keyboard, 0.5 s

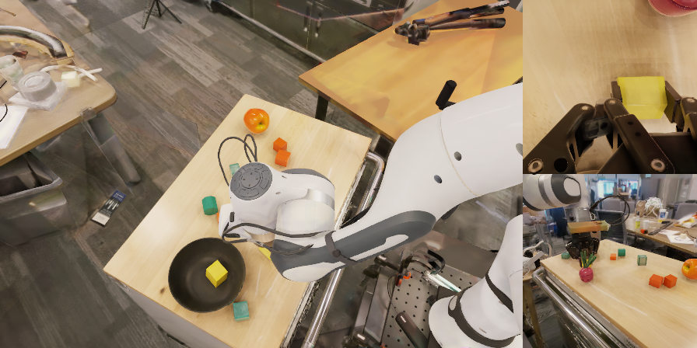R 23 791 348, 11 99 11, 70 0 -72, 41. Camera 815, 0 81 58, 100 0 0

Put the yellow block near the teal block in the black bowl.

> a29 r86 s20 x39
